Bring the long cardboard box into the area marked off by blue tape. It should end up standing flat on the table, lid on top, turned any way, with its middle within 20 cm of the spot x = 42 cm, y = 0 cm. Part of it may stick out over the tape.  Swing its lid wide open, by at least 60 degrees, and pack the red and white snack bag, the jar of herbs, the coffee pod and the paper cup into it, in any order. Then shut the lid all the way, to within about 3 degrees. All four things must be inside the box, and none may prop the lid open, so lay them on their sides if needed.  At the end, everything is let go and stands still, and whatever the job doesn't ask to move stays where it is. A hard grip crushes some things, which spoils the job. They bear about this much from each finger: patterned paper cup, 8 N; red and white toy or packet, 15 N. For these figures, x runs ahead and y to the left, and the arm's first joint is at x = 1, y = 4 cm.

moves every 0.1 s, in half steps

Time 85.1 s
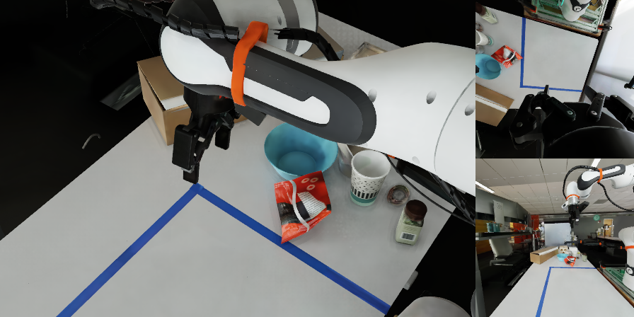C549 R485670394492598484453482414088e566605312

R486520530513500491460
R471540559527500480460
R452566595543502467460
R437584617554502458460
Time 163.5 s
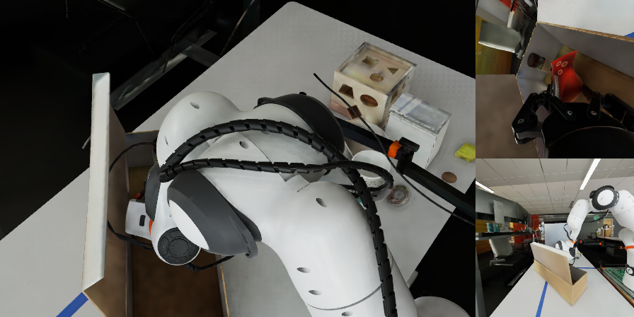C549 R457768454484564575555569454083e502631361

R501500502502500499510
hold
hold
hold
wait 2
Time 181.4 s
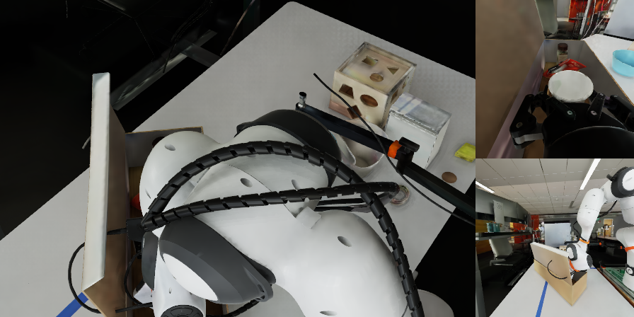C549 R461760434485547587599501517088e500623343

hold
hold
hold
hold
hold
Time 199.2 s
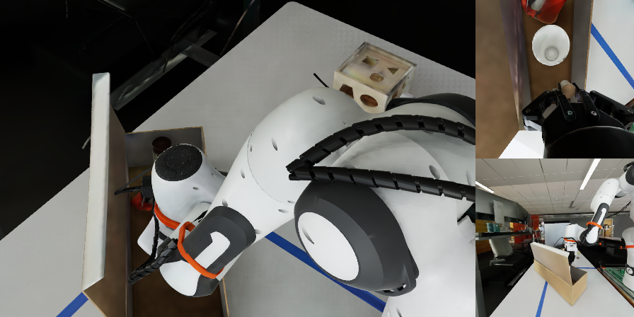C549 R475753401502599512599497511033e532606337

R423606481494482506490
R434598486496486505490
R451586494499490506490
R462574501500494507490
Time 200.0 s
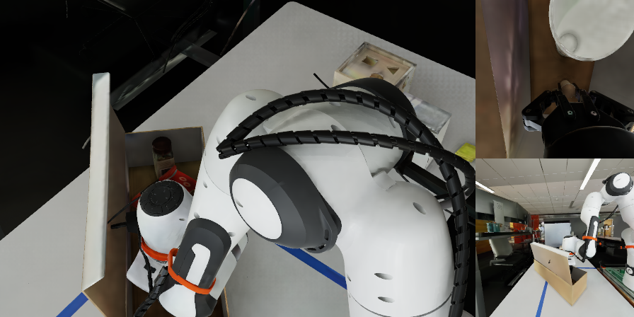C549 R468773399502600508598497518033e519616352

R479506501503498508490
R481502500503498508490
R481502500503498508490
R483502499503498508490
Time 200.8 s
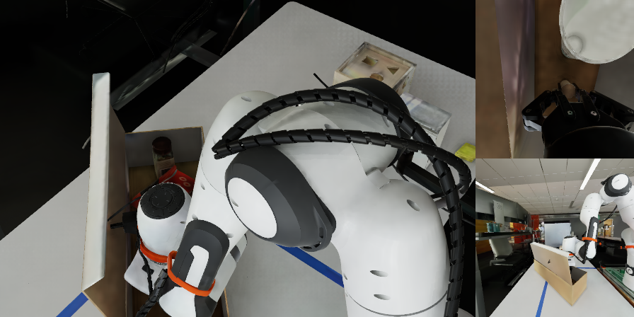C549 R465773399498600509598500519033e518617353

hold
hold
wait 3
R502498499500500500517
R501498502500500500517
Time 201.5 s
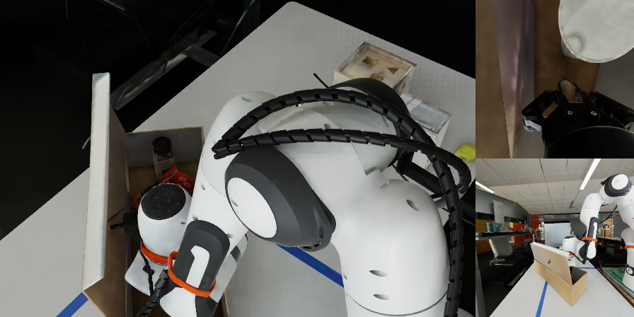C549 R465773399498600509598500519037e518617353

R501498502500500500517
R501498502500500500509
hold
hold
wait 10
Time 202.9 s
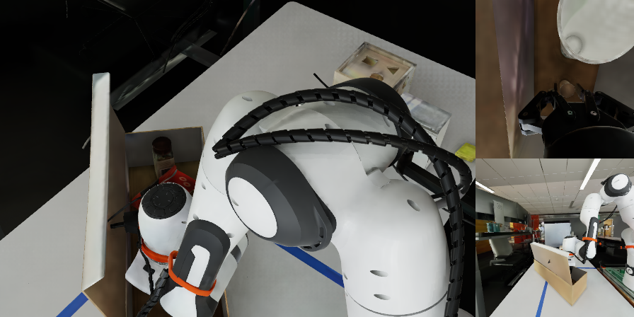C549 R465773399498600509598501519050e518616353

hold
R500476493
R502452489
R506426487
R512406485500502496500
R519376493
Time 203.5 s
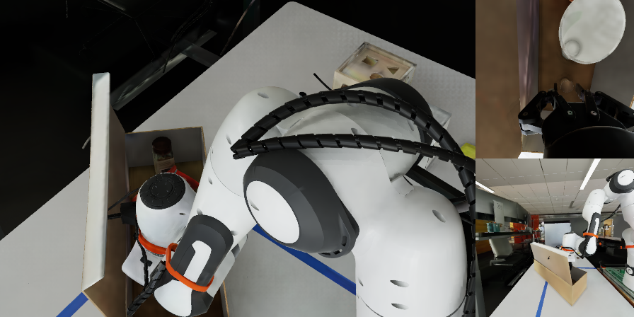C549 R465764399497599510598501519050e523612347

R522352500500504496500
R526330507501504497460
R527320509502504499460
R529316508500504500460
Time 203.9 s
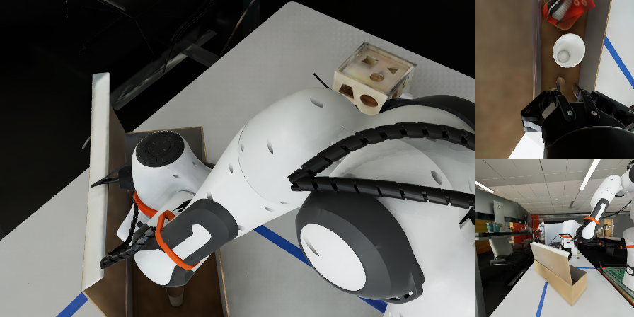C549 R467741403498599512599500516033e534605332

R526318507499504498462
R514320510497504499473
R501322516498504501482
R466334517497504502491
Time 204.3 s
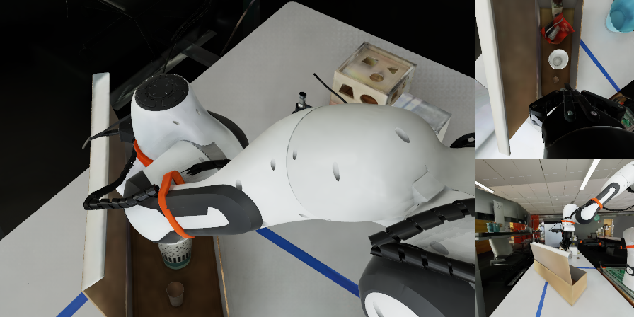C549 R470714406499599515599499513000e544603317

R434344519497502502500
R389380519
R355410522496502500500
R329456522494504499500
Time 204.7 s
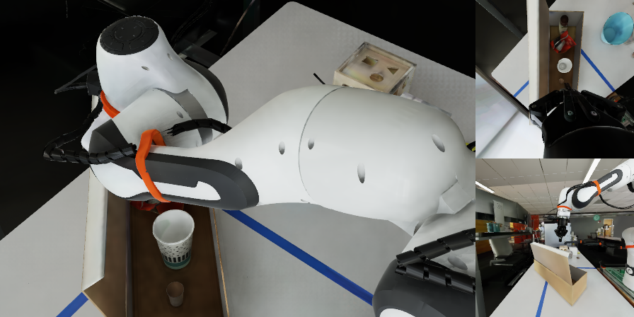C549 R458693409496598518599502514001e545603316

R312490526495504496500
R304514529495504496500
R300524534497504495500
R321544532497504495500
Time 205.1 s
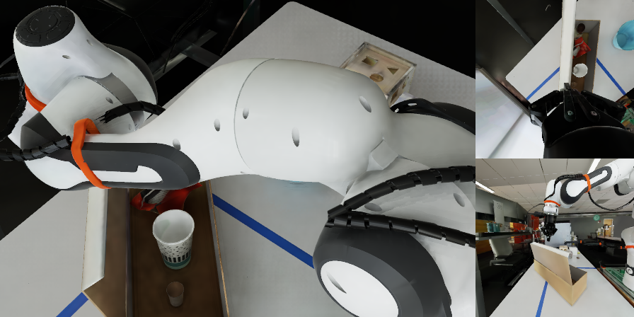C549 R433692411495598520599502514001e533605329

R340558532495504496500
R386586526494504494500
R425604520494504494500
R458602515495504496500
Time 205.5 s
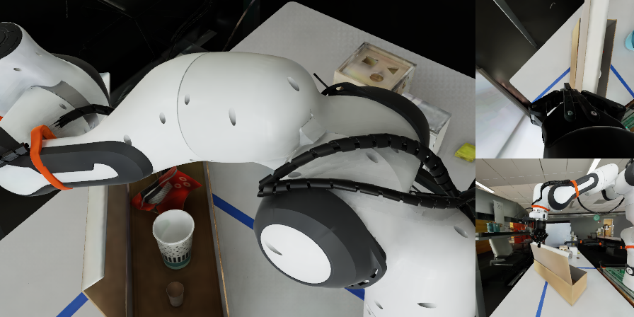C549 R419702413498598518599500514001e521610340

R470594512
R477562508
R480538506
R485522503
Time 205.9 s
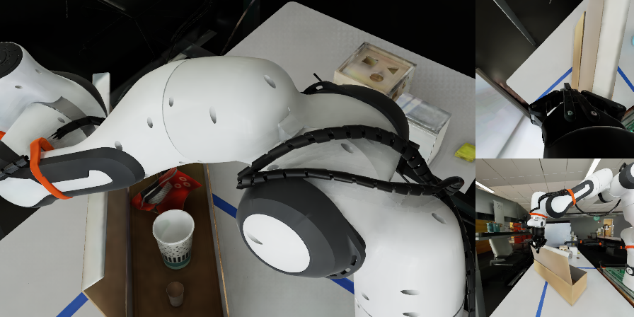C549 R418710414498598517599499514001e518612344

R485516503
R487514501
R487514501
R487514501
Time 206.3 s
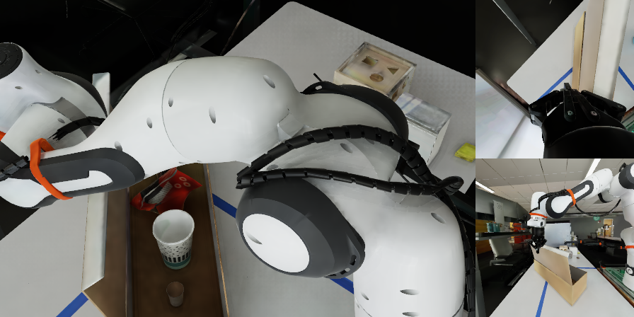C549 R417710414498598518599500513001e518613344

R488514500
R491510501
R495504503
R496498505
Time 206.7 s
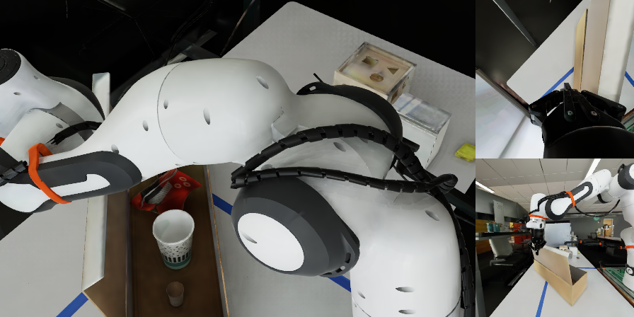C549 R416713414498598517599500513001e517613345

R498494504
R499496503
hold
hold
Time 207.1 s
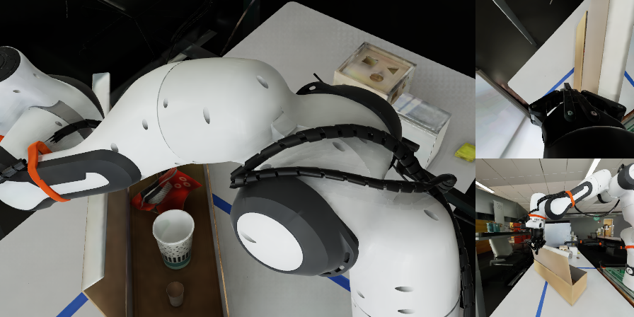C549 R416712415497598518599500512001e517613345

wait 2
R532500501
R561498506
R565498505
R586492504
R597484499
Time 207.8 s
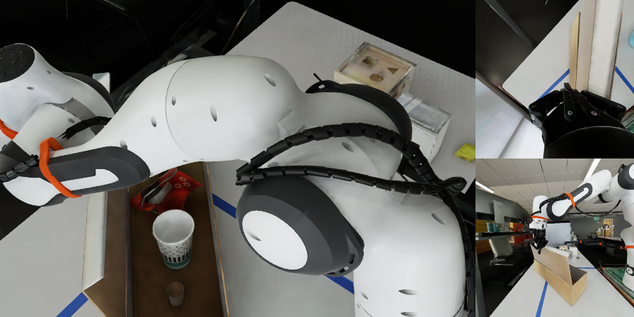C549 R423713418500598518599498511001e519612344

R594484494
R602484492
R608486490
R599490488
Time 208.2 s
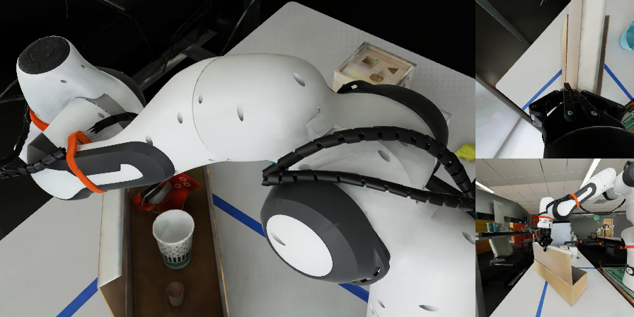C549 R435711420500598518599498511001e525609340

R603498490
R605506489
R595508489
R598518489
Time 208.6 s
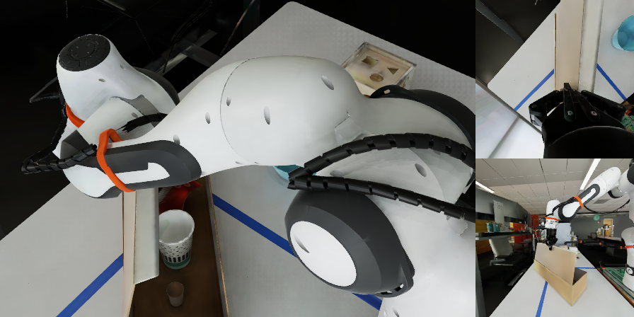C549 R447712422500598518599498511001e531606335

R598526489
R590528487
R588538489
R586546490
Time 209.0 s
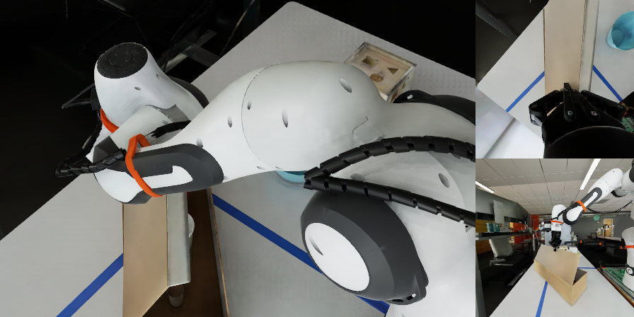C549 R459717423500598518599498512001e534605333

R576544489
R573554488
R568560487
R561556487
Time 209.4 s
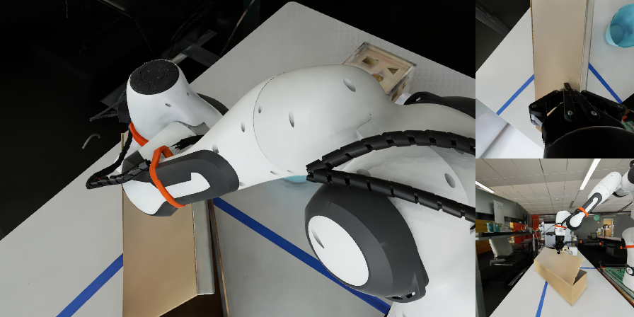C549 R468726424500598517599498512001e535605333

R555566489
R548572490
R541572493
R534570494
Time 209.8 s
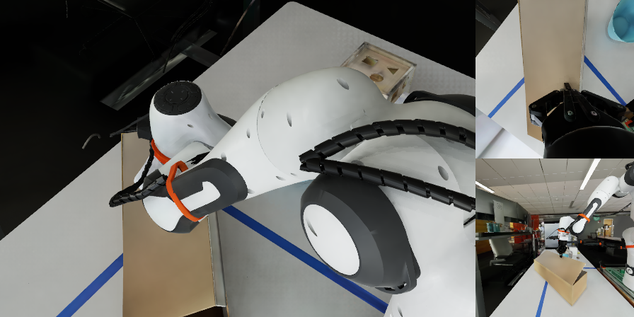C549 R474735423499599517599499511001e535605336

R527562497
R522550498
R518542498
R516534499
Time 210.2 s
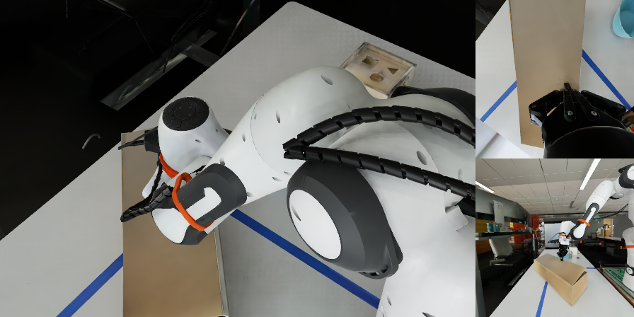C549 R476743423498599517599500512001e532607340

R515528497
R513518499
R512516497
R512516497
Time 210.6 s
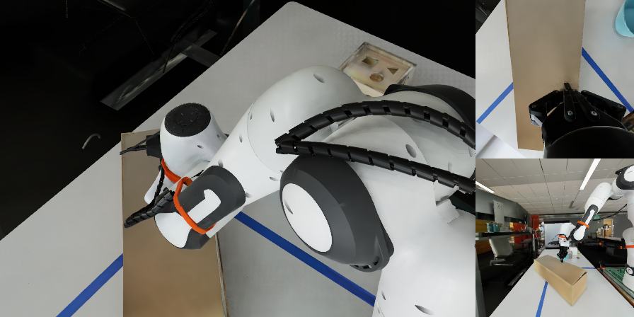C549 R476746423498599517599499512001e531608342

R514518496
R514520496
R514516496
R513510494
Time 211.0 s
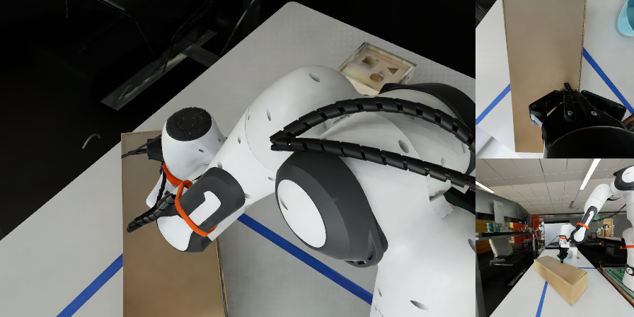C549 R476748423498599517599499513001e530608344

R511504495
R511500495
R511500495
R511500495
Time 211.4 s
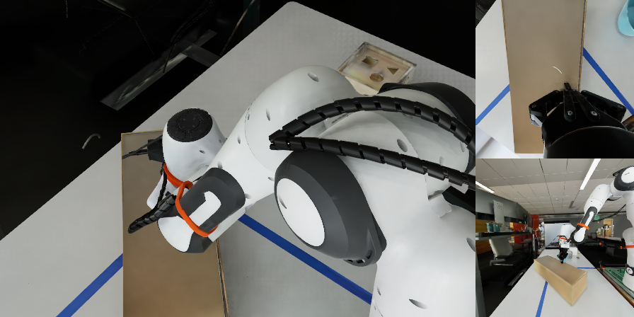C549 R476749423498599517599500513001e530608344

R510500493
R509498492
R506498491
R506498491
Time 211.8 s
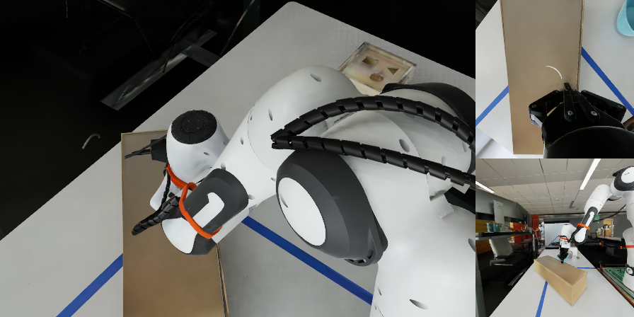C549 R477749424498598518599500513001e531608344

R502498492
R501498494
R498498497
hold
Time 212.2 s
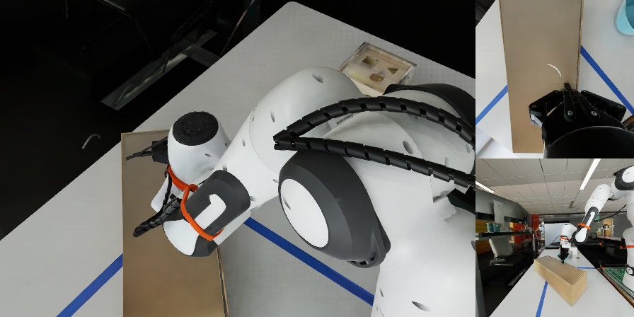C549 R478749423498598518599500513001e532608342

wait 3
R501468502
R501436502
R508396502500500500540
R513364501499500498540
R517350501497498499540
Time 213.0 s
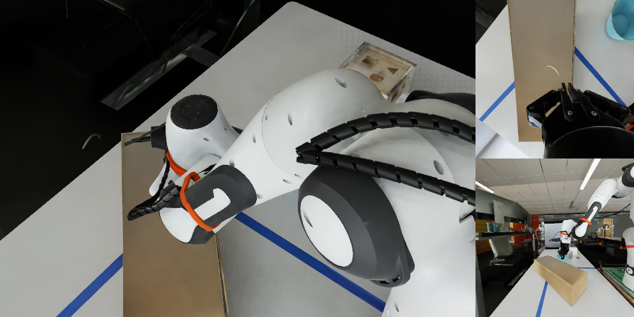C549 R478740423498598519599500512012e535606337

R518348498498498501540
R515376497497496502540
R512404497497496502540
R508444497494496502540
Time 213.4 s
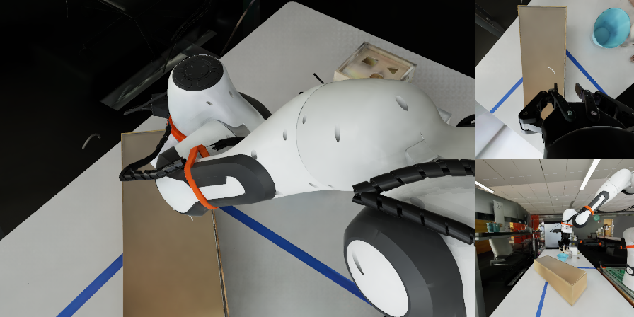C549 R482718423499598520599499511053e544603324

R502472499494496502539
R496490500494496502530
R493498500494496502521
R491498501492496503512
